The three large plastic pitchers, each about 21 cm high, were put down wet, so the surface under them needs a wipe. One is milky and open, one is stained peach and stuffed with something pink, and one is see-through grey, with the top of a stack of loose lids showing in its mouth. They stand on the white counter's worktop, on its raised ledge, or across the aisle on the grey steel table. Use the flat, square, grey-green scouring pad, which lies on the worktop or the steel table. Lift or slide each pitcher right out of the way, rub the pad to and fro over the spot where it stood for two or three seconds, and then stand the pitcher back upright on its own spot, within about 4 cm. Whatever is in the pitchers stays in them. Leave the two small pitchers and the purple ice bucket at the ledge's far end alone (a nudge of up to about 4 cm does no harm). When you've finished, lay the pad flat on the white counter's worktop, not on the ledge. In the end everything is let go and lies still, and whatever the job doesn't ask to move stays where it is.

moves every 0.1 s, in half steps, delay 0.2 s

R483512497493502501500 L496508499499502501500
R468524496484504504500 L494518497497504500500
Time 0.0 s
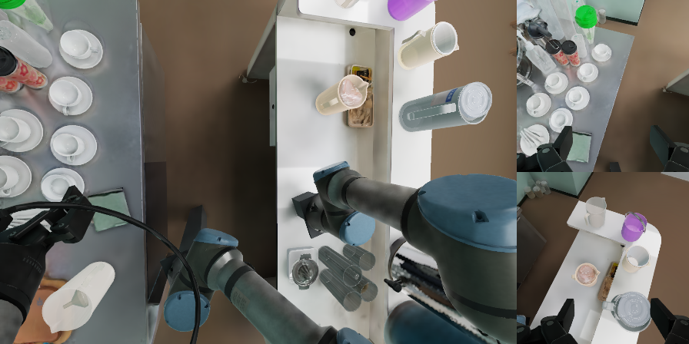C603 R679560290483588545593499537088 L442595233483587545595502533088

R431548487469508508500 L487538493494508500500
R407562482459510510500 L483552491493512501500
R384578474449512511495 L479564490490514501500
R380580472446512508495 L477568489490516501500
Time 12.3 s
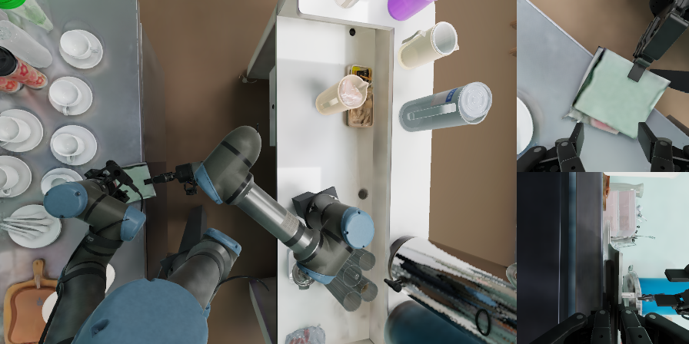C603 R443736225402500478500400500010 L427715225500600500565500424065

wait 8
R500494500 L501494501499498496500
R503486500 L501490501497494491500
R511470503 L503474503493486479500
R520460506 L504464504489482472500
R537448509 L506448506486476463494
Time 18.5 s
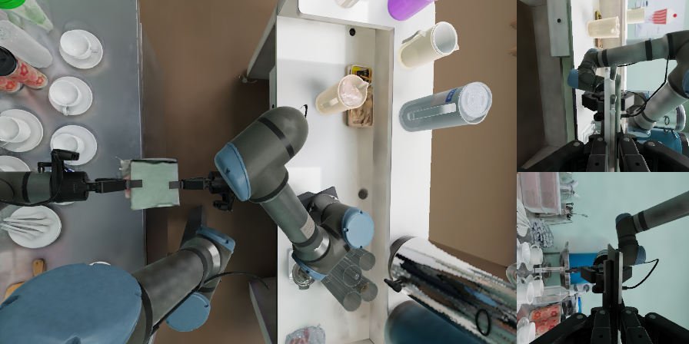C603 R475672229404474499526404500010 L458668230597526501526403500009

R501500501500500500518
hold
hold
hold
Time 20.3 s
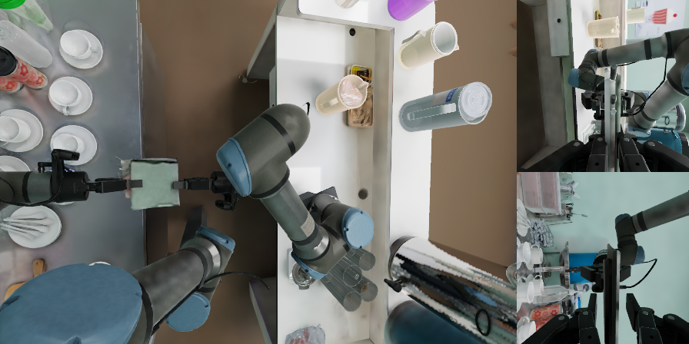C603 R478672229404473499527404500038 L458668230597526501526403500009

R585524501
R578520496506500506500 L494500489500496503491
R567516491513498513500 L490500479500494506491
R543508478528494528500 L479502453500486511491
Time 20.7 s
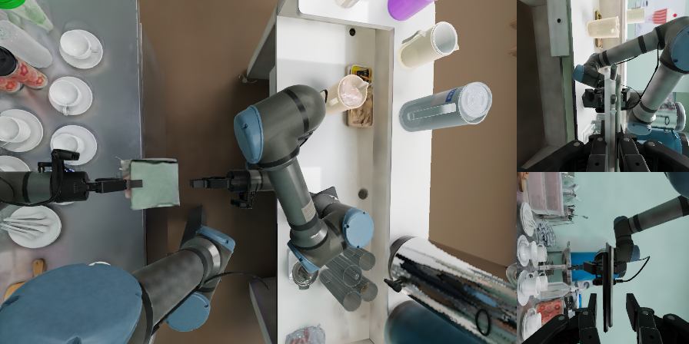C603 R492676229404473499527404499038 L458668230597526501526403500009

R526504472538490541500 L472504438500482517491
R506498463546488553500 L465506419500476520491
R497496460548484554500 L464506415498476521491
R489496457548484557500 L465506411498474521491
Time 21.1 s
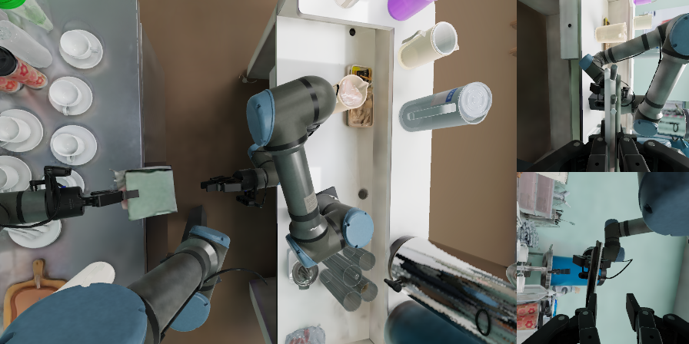C603 R500677225411456489545412484038 L454668222594533509533406502009

R488498459548482557500 L465504411498474521491
R483498457545482560500 L468504408498474521491
R482500459545482560500 L468502408497474520491
R478500457543482561505 L471502405496474518491
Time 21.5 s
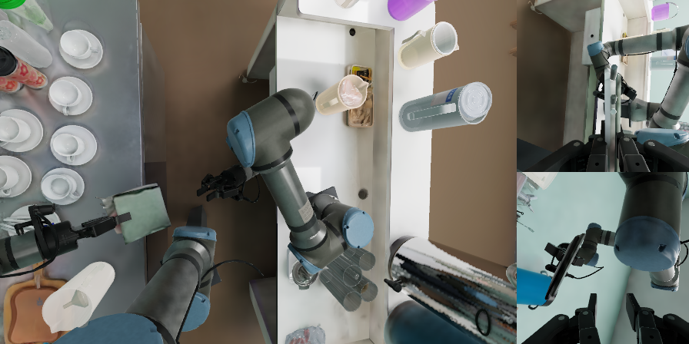C603 R498677218433435464574442467038 L448669206586545523545411509009

R476504459545482560505 L471500405496472518491
R472504457542482560506 L475498404496472516491
R469504460543482561500 L475496404496470516491
R466504457541482564500 L479496402496470513491
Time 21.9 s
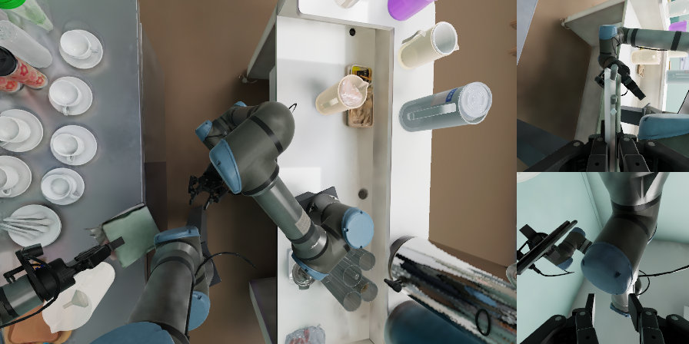C603 R494677210465429438593484466043 L443669189575556536552417519009

R465504459541482564500 L481496401494470511491
R462506459539482562500 L485494402496470507491
R459508462539482562500 L485492402497468506491
R456508462539482562500 L488492402499468501491
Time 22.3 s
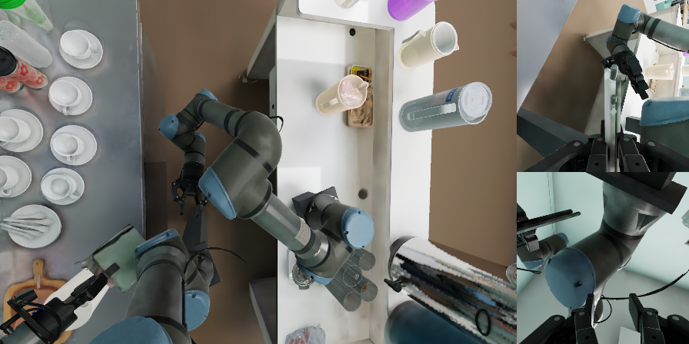C603 R488678203499441419593529479045 L439668171562562547554422532009

R454508461538482564500 L489492401499468501491
R449506460538480564500 L495492398500468497491
R445508461536480565500 L499492397501466496491
R441506460536478565500 L509494393506464494491
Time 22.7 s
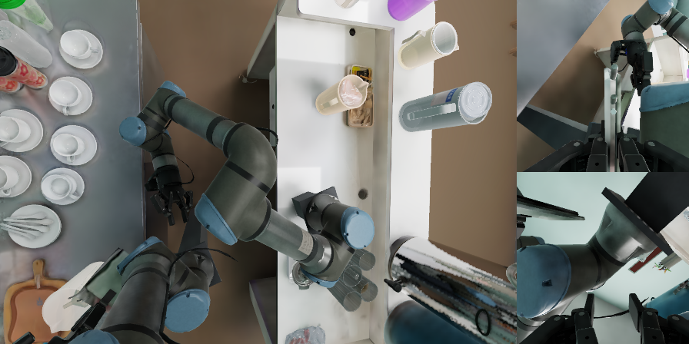C603 R480680196528469409576565500045 L437667153551564558548423543009

R439508461536478565500 L516494388507464496491
R435504460536478565505 L532500384510462496491
R432504460533478565505 L539504383510460496491
R425500458533476565506 L546520384510456496491
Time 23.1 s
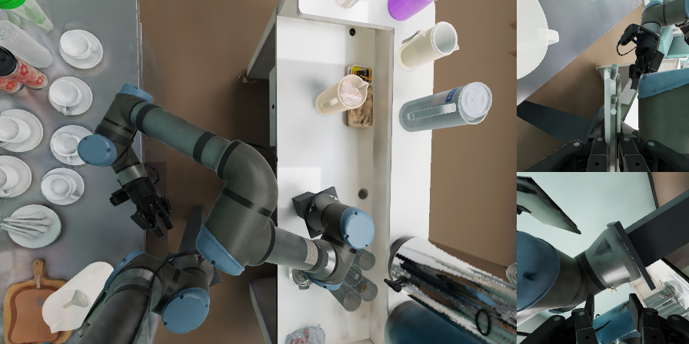C603 R469682189545505411542587526045 L439666134538561570535421550009

R423500458533474565500 L545530386507452499491
R418498457535474564500 L539550397506448500491
R417498456532474564500 L533558405506444500491
R417496453532474564500 L525570425507440499491
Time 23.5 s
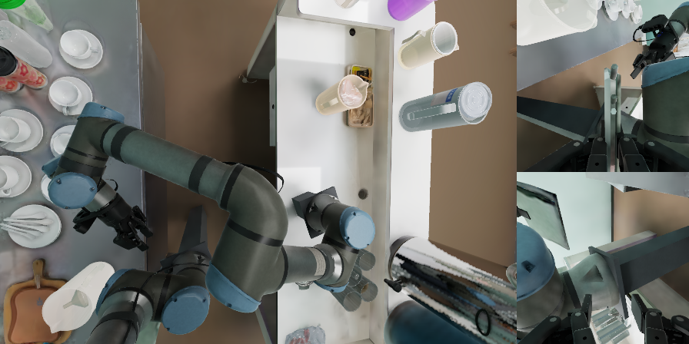C603 R454683181547548426493586551051 L448670111514556582517417554009

R414496453532472564500 L519572436507438499491
R413492448534472562500 L517576458508440500491
R410490446534470562500 L520576469508442500491
R413488443534470562500 L524578485511444500491
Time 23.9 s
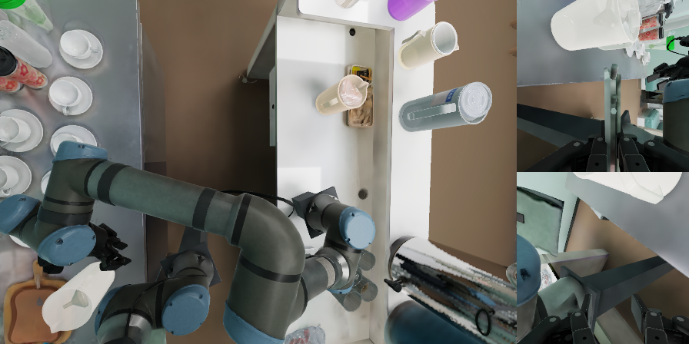C603 R440683173535575443457567561051 L451682100486553584499415553009

R411488441532470564500 L526578492511444497491
R418486443531472560500 L527572502513448499491
R420484444529472558500 L527568507513452499491
R441484457522480543500 L520550509510464499491
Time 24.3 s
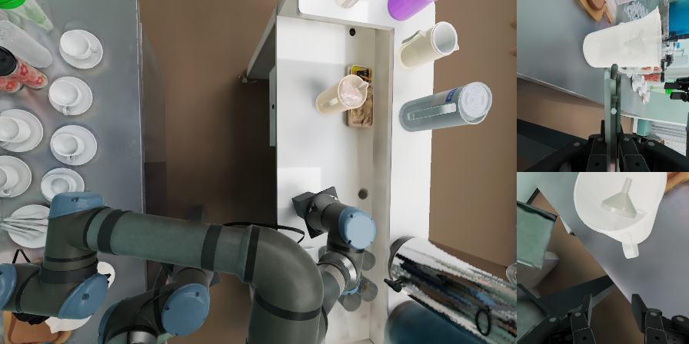C603 R423681163509593465426530561051 L455695097458548577481412544009

R459486467517486531500 L513536507507474499491
R485490484507494513500 L506516503503488500491
R494494491503496506500 L501508501
hold
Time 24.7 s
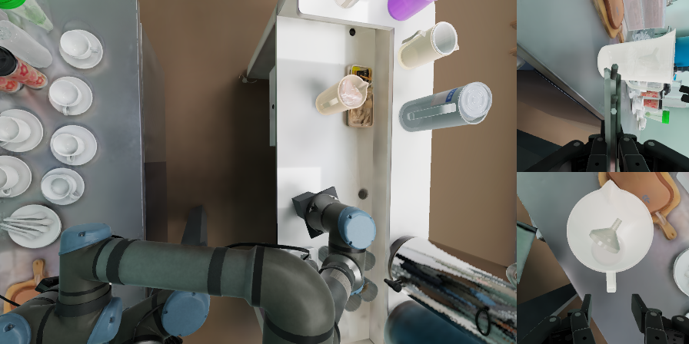C603 R413679156488597478416502553051 L459704098442545569472410534009

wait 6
R497508497
R496518496
R492538491
R490556487
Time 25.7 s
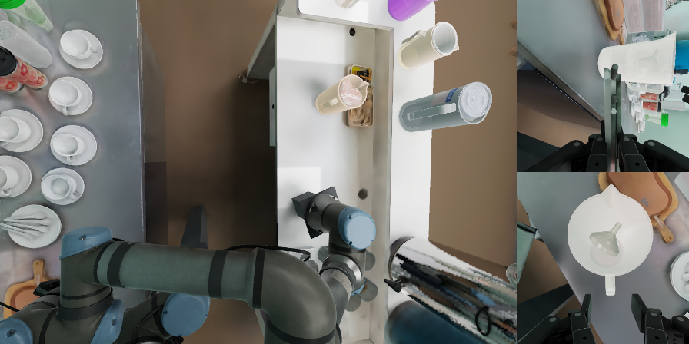C603 R413679156487597478415500553051 L459704098441544568472410534009

R490566484
R492566483
R493558484
R496554487
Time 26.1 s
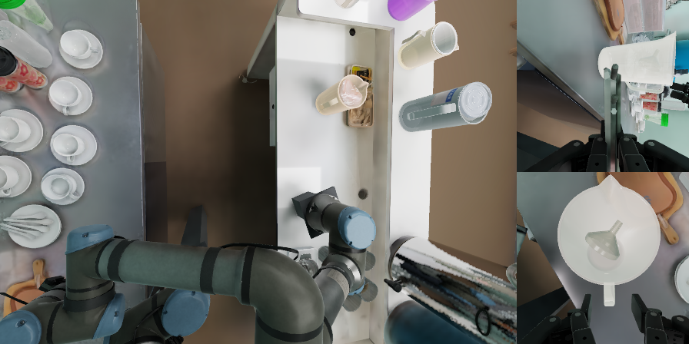C603 R411687154487597478415500553051 L459704098441544568472410534009

R497542491
R499534493
R500522494
R500514497
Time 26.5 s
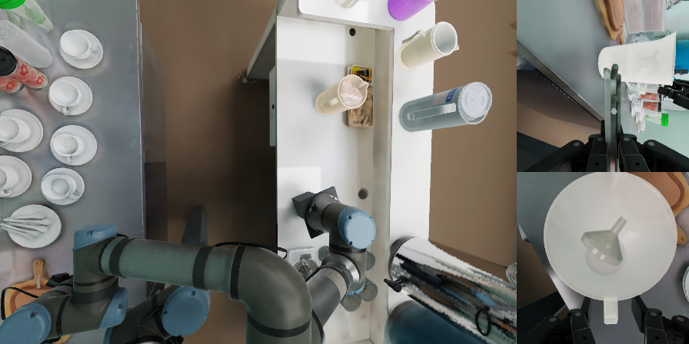C603 R410695152487597478415500553051 L459704098441544568472410534009

R501508499500502500460
R501506499500502500460
R501506499500500500460
R500502497500500500467
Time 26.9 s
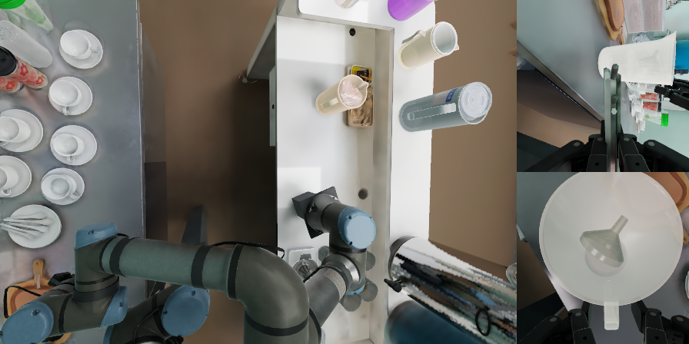C603 R409697152486597478415500553042 L459704098441544568472410534009

R501502499500500500482
R501502499500500500484
R500502500500500500484
R500502500500500500484
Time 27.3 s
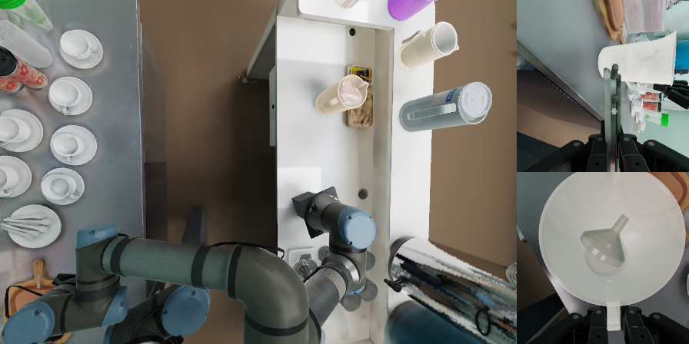C603 R410697151486597478415500553016 L459704098441544568472410534009

hold
hold
hold
hold
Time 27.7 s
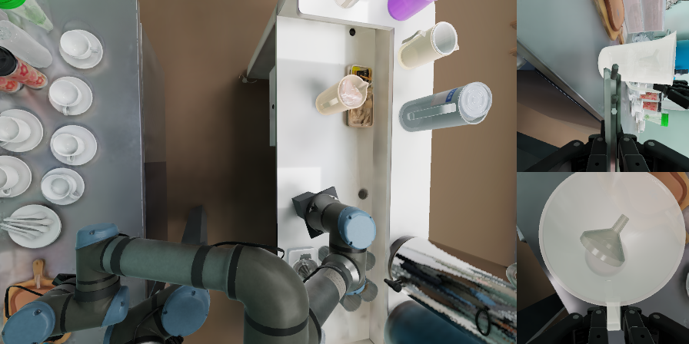C603 R409697151486597478415500553016 L459704098441544568472410534009

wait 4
R500498500
R500494500
R500480500 L489504503
R500468500 L477508506
R499450507 L450518515
R497442514 L431524521
R497442537 L411530526
R495448555 L406532528
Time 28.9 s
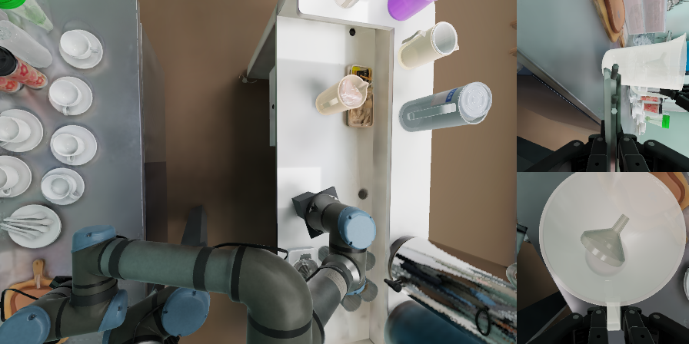C603 R410692152487597478415501553016 L451707100441544568472410534009

R497460582 L405534529
R497468596 L406536530
R496476610 L415538531
R498480612 L423540531
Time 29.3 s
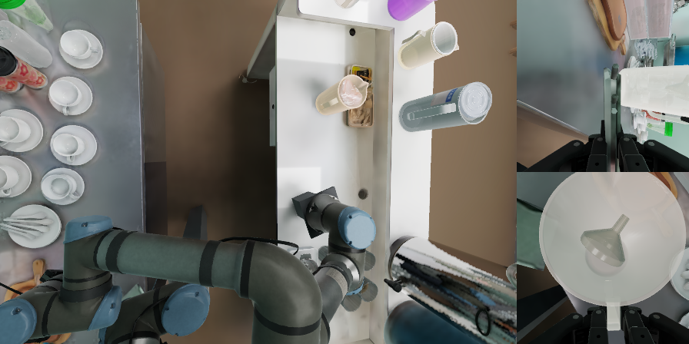C603 R410685163487597478415501553016 L436713104441544568472410534009

R498482615 L445544526
R498480615 L459546524
R498480609 L477546517
R496480602 L486544514
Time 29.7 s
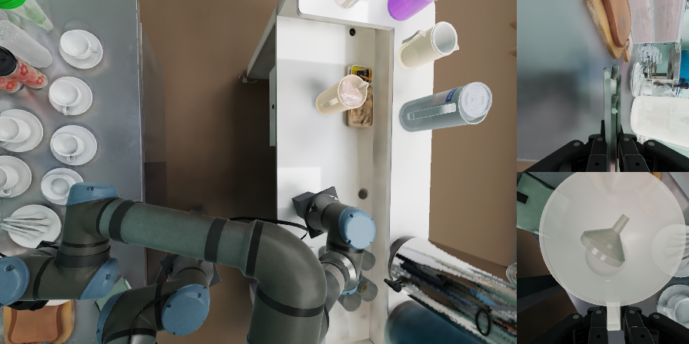C603 R410683183487597478415501553016 L424720109441544568472410534009

R498484575 L494538508
R497486554 L496532504
R498494524 L499522501
R497494511 L499518501
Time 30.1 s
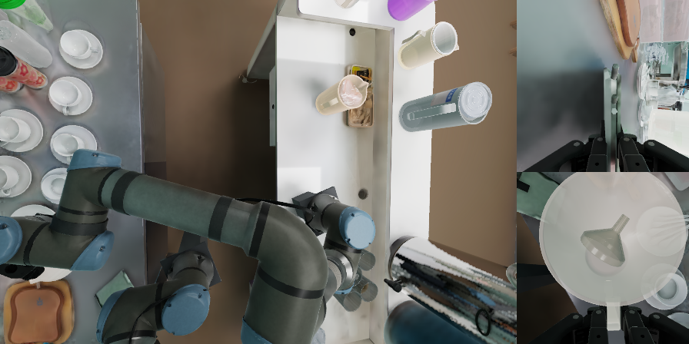C603 R409681199487597478415500553016 L421728111441544568472410533009

L500510500
L500506500500502500489
L500502500500502500488
L501502501500500500488
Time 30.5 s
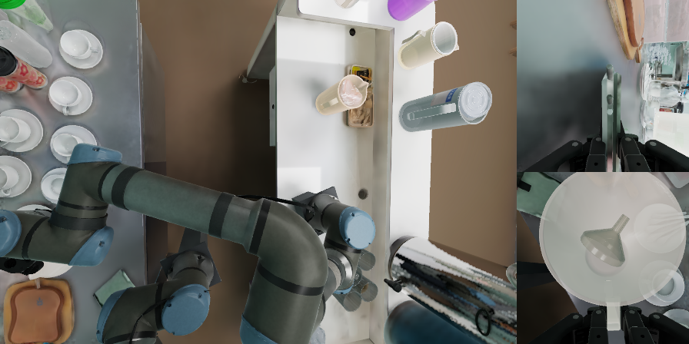C603 R409680201486597478415500553016 L421730111441544568472410533012

hold
hold
hold
hold
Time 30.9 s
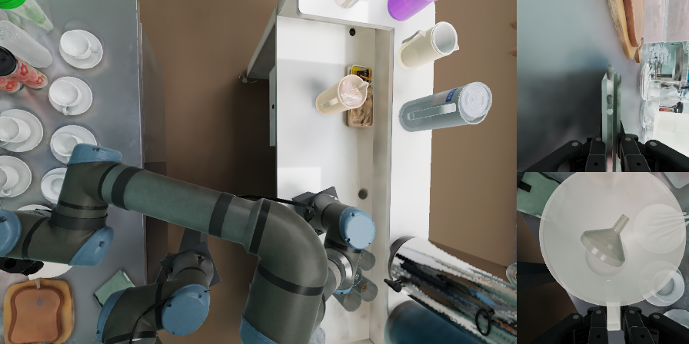C603 R409680201486597478415500553016 L421731111441543568472410533012

L484500521
L464500544
L434500579
L420502596
L429502587
